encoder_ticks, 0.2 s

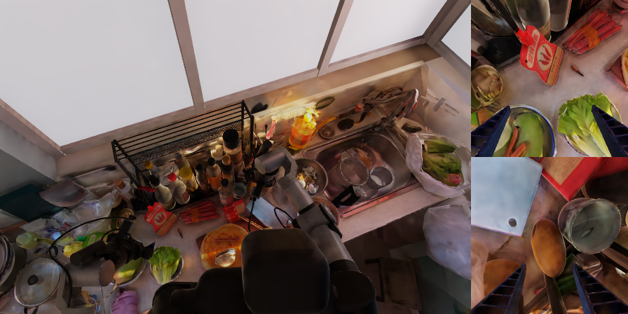R joints -64 -10 18 -54 -36 92 142, 479 -37 74, -2 21 -98, 38 91 19, 57. L joints 46 55 50 -132 88 67 114, 237 417 202, 51 -20 -84, -40 -92 -2, 103. Camera 40 55 1202, 46 -1 -89, -5 -100 -2
1321,1931,2251,1429,1639,3094,3661,57,2569,2671,2619,544,3050,2815,3346,103

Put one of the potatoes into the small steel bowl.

1296,1949,2248,1528,1639,3040,3636,58,2569,2671,2619,544,3050,2815,3346,103
